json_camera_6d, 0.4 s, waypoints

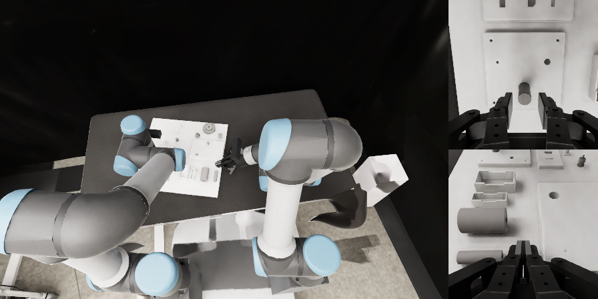R -21 64 1183, -77 24 59, 12 -85 51, 1. L -297 66 1137, 2 51 86, 99 10 -9, 28. Camera 1085, -2 -51 -86
{"right": {"position": [-0.021, 0.064, 1.183], "rotation": [-0.628, -0.463, -0.626, 0.122, -0.852, 0.508], "gripper": 0.001}, "left": {"position": [-0.297, 0.066, 1.137], "rotation": [0.128, -0.852, 0.508, 0.992, 0.097, -0.087], "gripper": 0.028}}

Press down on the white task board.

{"right": {"position": [-0.020, 0.067, 1.189], "rotation": [-0.628, -0.462, -0.626, 0.123, -0.854, 0.506], "gripper": 0.000}, "left": {"position": [-0.297, 0.066, 1.137], "rotation": [0.128, -0.852, 0.508, 0.992, 0.097, -0.086], "gripper": 0.028}}
